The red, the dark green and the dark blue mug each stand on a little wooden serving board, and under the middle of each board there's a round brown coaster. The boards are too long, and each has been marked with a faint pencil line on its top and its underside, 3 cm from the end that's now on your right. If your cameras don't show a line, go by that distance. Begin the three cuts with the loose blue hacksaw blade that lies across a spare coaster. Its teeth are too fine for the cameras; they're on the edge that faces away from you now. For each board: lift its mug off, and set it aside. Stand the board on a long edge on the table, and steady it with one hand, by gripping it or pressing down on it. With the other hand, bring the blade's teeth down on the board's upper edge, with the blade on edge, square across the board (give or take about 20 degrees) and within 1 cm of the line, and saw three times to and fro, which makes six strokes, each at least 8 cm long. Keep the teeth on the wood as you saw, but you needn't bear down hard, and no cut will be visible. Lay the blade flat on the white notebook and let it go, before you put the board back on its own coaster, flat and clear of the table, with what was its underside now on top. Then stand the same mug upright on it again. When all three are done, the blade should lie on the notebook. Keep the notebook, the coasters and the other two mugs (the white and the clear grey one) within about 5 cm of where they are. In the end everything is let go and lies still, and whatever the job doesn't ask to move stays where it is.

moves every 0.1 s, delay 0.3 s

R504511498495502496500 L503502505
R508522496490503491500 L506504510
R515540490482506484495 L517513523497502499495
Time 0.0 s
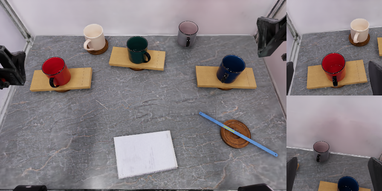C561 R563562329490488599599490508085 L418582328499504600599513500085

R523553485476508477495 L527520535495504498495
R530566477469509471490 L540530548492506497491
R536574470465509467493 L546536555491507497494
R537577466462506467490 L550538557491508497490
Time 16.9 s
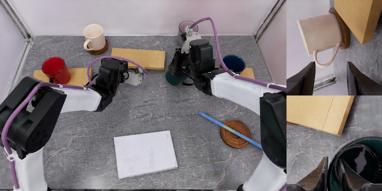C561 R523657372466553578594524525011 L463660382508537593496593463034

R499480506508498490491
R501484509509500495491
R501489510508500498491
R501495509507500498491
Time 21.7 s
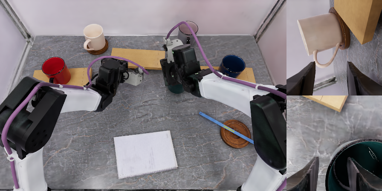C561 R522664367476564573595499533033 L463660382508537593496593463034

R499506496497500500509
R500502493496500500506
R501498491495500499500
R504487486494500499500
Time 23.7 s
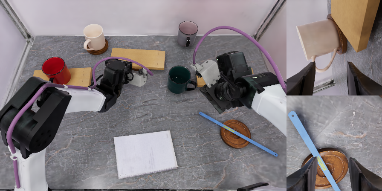C561 R566655328504590543576469557037 L468662381509538592496593463034

R558524432472475502500 L502499504
R550521439475479506500 L501499504
R542520444478482508500 L502498504
R526516457482487509500 L502498504
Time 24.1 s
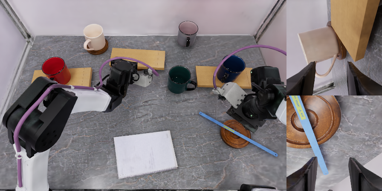C561 R590661312509597522565477572037 L472662382509537592496593463034

R513516465485492510500 L502498504
R499512476488494510500 L502498503
R492509482491495509500
R489507485492496508500
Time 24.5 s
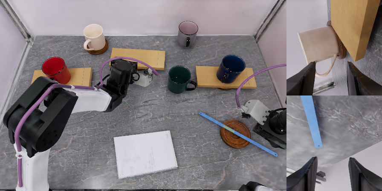C561 R607665299508599508560489580037 L472662382508537592496593463034

R489506485493498508500
R489506485493499508500
R488506485493499508500
R489506486493499507500
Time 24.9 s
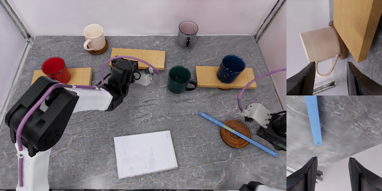C561 R609666298506600506556492582037 L473662383507537593496593464034

R491504489494499505500
R494502492496500503500
R497501495
R499500498
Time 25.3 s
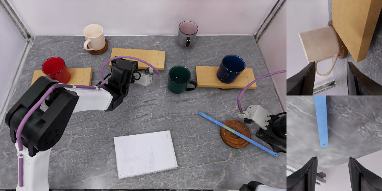C561 R607667296502600502555497583037 L472662382507537593496593463034

hold
hold
R502499501
R502499501
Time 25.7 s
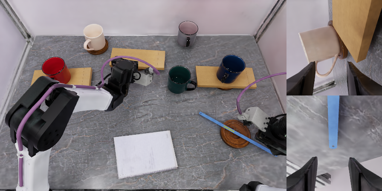C561 R606668294500600499555501583037 L473662382507537593496593463034

R502499501
R501499502
R501499502
R501499502
R501499502
R501499502
R501499502
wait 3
L501503500501500499500
L501505501503500498500
L503516499503499498500
L504525498504499498500
L503531495
L502532494502499499500
L498525495
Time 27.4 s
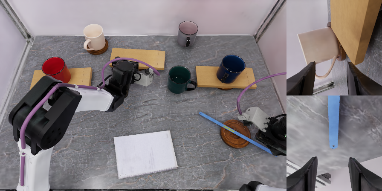C561 R606668294500600499555501583037 L473664383508536593497593464034

L496520496501498499500
L495519498
L496521499500499500500
L496521504
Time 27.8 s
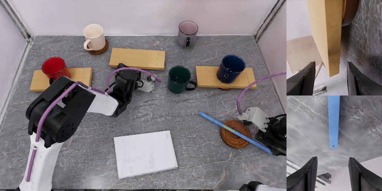C561 R606668294500600499555501583037 L475674382508535593496594465034

L497522508498499501500
L498523513496500503500
L498524515494500503500
L495523516493501504500
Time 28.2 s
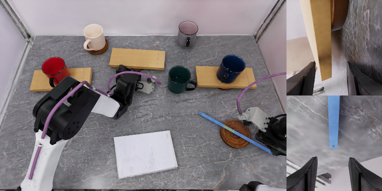C561 R606668294500600499555501583037 L476677384508532594498595468034

L493522516492500504500
L491516511492500504500
L492510507492500504500
L493505502494501503500
